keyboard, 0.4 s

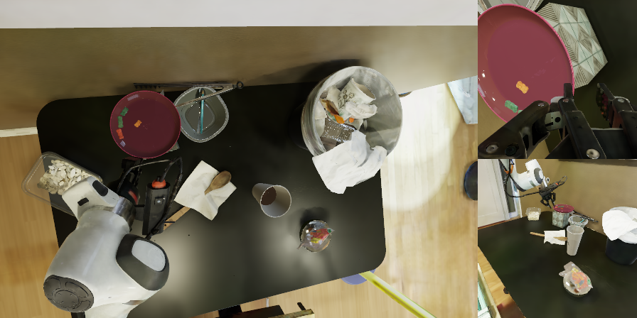R -133 666 -53, 10 89 45, -18 46 -87, 30. Camera 840, 21 98 -5, 98 -21 0

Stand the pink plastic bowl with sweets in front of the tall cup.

> d4 f11 w4 x1
